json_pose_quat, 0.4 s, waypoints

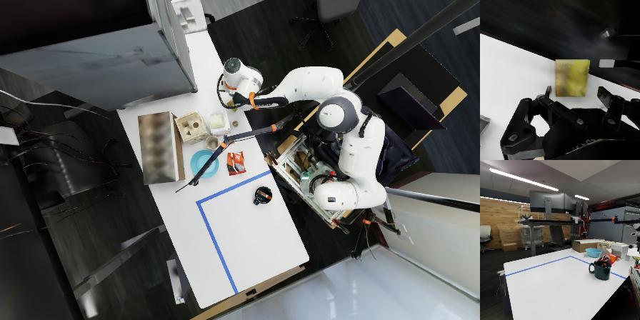R 692 -41 65, 0 1 -100, -100 2 0, 88. Camera 377 223 1081, 3 -2 -100, -70 -71 0
{"arm": {"position": [0.692, -0.041, 0.065], "rotation": [0.002, -0.701, 0.713, 0.004], "gripper": 0.088}}

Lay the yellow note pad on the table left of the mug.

{"arm": {"position": [0.692, -0.039, 0.003]}}
